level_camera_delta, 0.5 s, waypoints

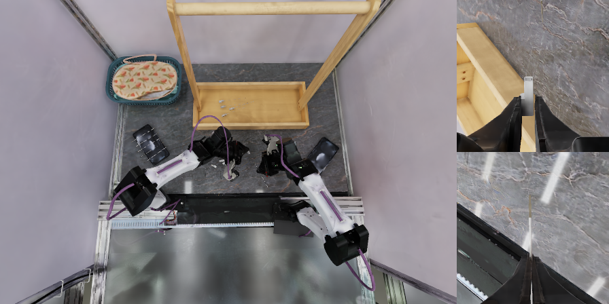R 137 885 117, -58 79 19, 80 50 35, 0. L 80 872 195, 83 54 -13, -55 78 -29, 8. Camera 1004, 0 98 21, 100 0 0

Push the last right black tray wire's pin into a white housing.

R489484520508504502499 L501499499500500499492
